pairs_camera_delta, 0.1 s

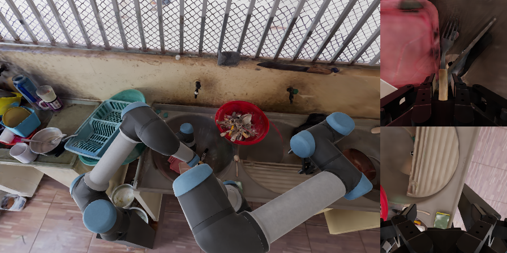R 456 154 849, -6 58 81, 15 81 -56, 85. L 14 216 1374, 12 72 68, 45 -65 61, 26. Camera 1072, 2 -56 -83

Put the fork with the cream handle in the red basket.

R: position x=+0 y=+0 z=+0 | L: position x=+2 y=+5 z=+4 rotation rx=+0.1 ry=+0.2 rz=+0.2 grip=+1
